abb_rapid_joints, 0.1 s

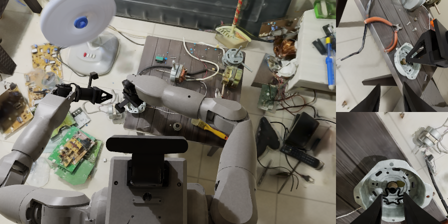R joints -60 -15 89 78 23 -20 78, 532 110 39, -2 0 -100, 71 71 -1, 28. L joints 15 51 -32 -87 58 44 43, 550 238 77, 19 -82 -54, -55 -55 63, 30. Camera -10 -37 1384, 35 -1 -94, 3 -100 2
T_ROB_R: MoveAbsJ [-60.0,-14.8,88.7,77.8,22.6,-20.4,77.7], vmax, fine, tool0;
T_ROB_R: g_MoveTo 27.7;
T_ROB_L: MoveAbsJ [15.1,51.3,-32.1,-87.1,57.6,43.9,42.9], vmax, fine, tool0;
T_ROB_L: g_MoveTo 30.4;

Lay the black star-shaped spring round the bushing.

T_ROB_R: MoveAbsJ [-59.8,-14.5,89.0,77.2,22.8,-20.2,77.3], vmax, fine, tool0;
T_ROB_R: g_MoveTo 21.5;
T_ROB_L: MoveAbsJ [14.7,51.2,-31.9,-87.5,57.9,43.8,42.4], vmax, fine, tool0;
T_ROB_L: g_MoveTo 29.9;
